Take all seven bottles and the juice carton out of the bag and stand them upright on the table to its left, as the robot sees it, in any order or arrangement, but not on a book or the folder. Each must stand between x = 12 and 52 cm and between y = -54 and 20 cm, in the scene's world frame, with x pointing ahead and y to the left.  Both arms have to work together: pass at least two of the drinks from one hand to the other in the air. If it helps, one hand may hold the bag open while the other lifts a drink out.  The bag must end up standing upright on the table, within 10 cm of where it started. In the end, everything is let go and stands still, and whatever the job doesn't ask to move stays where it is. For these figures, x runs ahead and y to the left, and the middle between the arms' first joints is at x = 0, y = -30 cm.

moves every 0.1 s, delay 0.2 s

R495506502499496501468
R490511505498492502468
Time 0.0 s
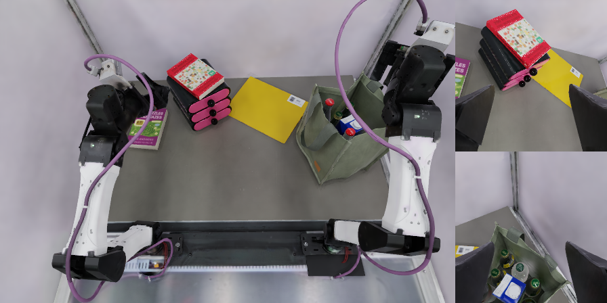C560 R609624380552517584585492449087 L441641382518520596589455493086

R481522509496485504477
R474527511495479505500
R470530511494475505500
R467528511494473505500
R464528512494472505500
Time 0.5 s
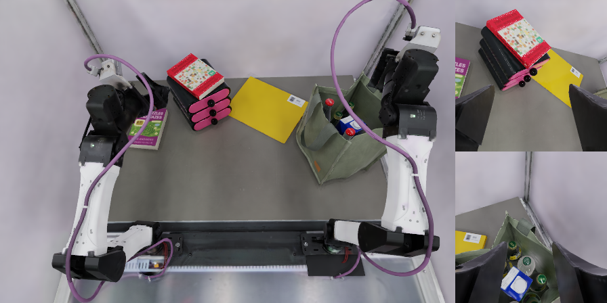C560 R605631383540524588592492460055 L441641382518520596589455493086

R463529512494471505500
R463531512493471504500
R463532513493470503500
R463533515493470502500
R465534515492471501500
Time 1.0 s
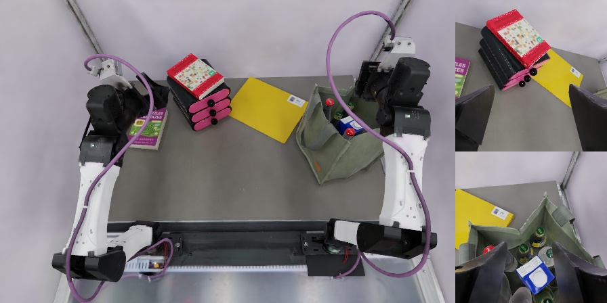C560 R593644387510535593600497491055 L441641382518520596589455493086

R474526511495478501500
R477520508496481500500
R480516505497483500500
R482514506498484499500
R483515506497486500500
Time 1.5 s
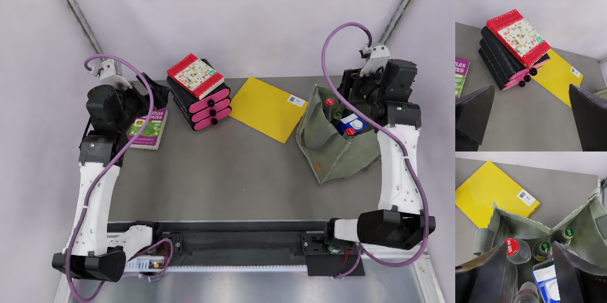C560 R584655392483543589598500518055 L441641382518520596589455493086

R486512504498488500500
R488511502498490500500
R489509501498491500500
R489509502498491500500
R489510502497492500500
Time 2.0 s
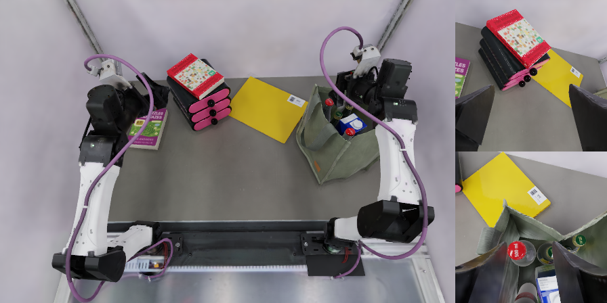C560 R580659394473546585595501530055 L441641382518520596589455493086

R489510502498492500500
R490506501499493499500
R491502500500494500500
R492501500500495500500
R493501500500496500500
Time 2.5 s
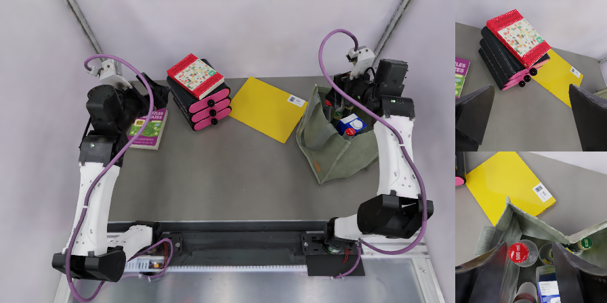C560 R579662395469548582594501535055 L441641382518520596589455493086

R493501500500496500500
R493500499500496500500
R494500499500497500500
R497500500
hold
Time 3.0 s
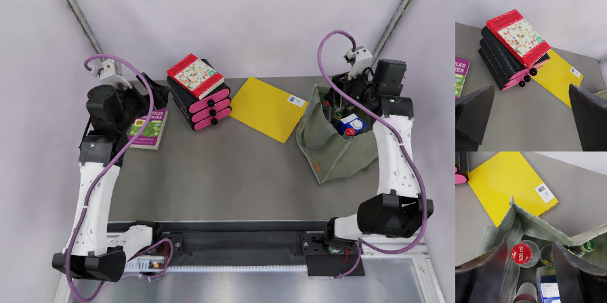C560 R577662395466548581593501538055 L441641382518520596589455493086

hold
hold
R500498500
R500498500
R500498500
R500498500
R500498500
R500498500
R501498500
R501498500
R501498500
R501498500
R501498500
R501498500
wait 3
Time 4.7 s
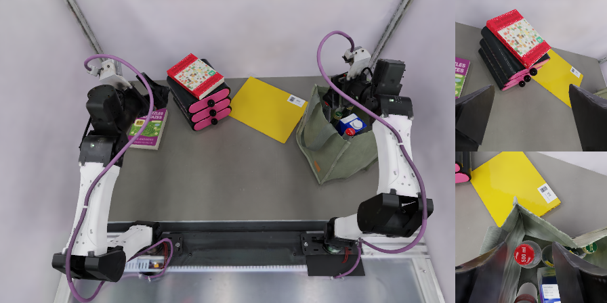C560 R577663395465548580592501539055 L441641382518520596589455493086

hold
R498510499
R495520498
R494530498
R495532499
R498524502503501500500
R500514504505501500500
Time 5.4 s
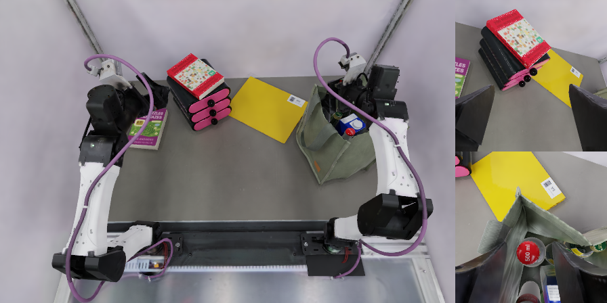C560 R575671393464552578591503540055 L441641382518520596589455493086

R500509504505501500500
R500507504505501500500
R500507503504501500500
R500508502504501500500
R500508502503501500500
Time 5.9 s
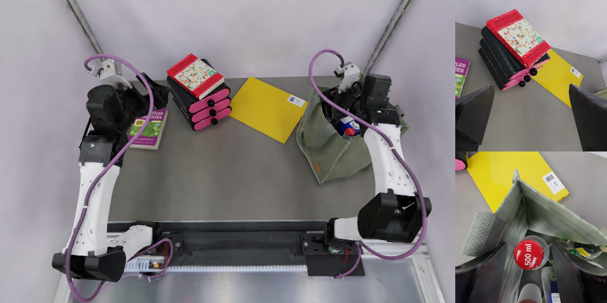C560 R575676394464551578591502540055 L441641382518520596589455493086

R499508501503501500500
R500507501503501500500
R499505501503501500500
R500503501503501500500
R500500501503501500500
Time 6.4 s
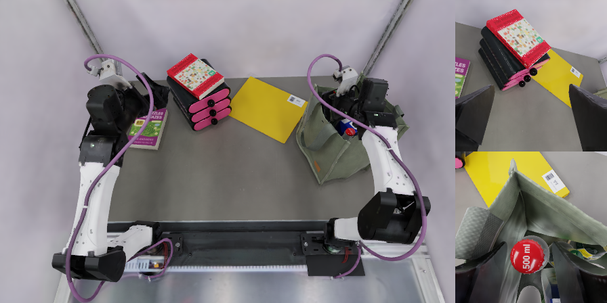C560 R575680394464550578591502540055 L441641382518520596589455493086

hold
hold
hold
hold
hold
